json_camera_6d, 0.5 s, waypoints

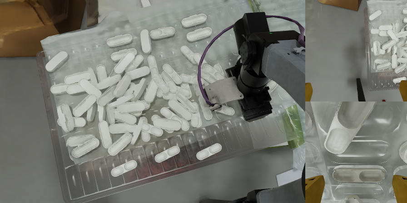R 220 -10 713, 13 31 94, -27 -90 34, 74. L -294 32 407, -10 -16 98, 97 -24 6, 93. Camera 783, 0 -30 -96
{"right": {"position": [0.220, -0.010, 0.713], "rotation": [-0.953, 0.302, 0.035, -0.273, -0.901, 0.337], "gripper": 0.074}, "left": {"position": [-0.294, 0.032, 0.407], "rotation": [-0.222, -0.958, -0.183, 0.970, -0.237, 0.062], "gripper": 0.093}}

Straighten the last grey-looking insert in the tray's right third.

{"right": {"position": [0.223, -0.022, 0.685], "rotation": [-0.969, -0.164, 0.187, 0.211, -0.940, 0.267], "gripper": 0.040}, "left": {"position": [-0.294, 0.032, 0.407], "rotation": [-0.222, -0.958, -0.183, 0.970, -0.237, 0.062], "gripper": 0.093}}
